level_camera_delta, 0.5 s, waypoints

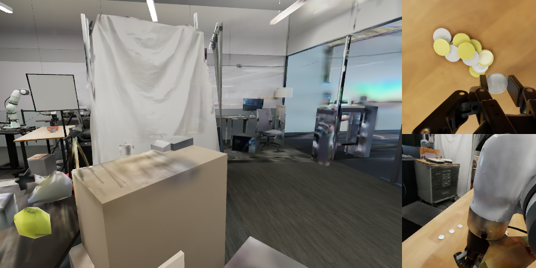R -2671 533 3537, 0 100 0, 25 0 97, 27. Camera 615, 0 20 98, 100 0 0

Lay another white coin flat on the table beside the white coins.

R623514479499447500473
